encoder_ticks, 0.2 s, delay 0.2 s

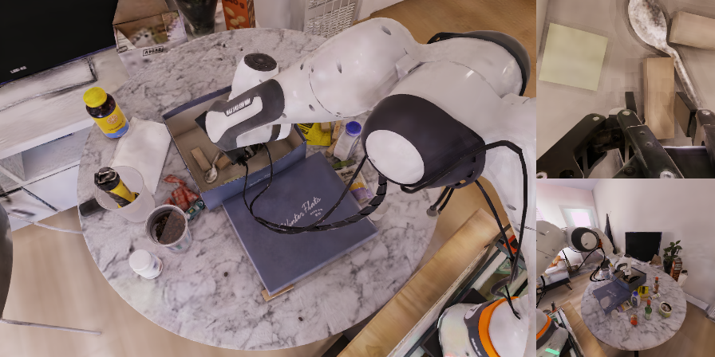R joints 0 51 5 -95 24 153 70, 692 85 37, 11 26 -96, 99 2 12, 39. Camera 240 320 884, 35 -28 -89, -65 -76 -1
2052,2632,2103,972,2322,3784,2841,39

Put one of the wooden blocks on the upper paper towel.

2050,2664,2108,1003,2320,3791,2832,39
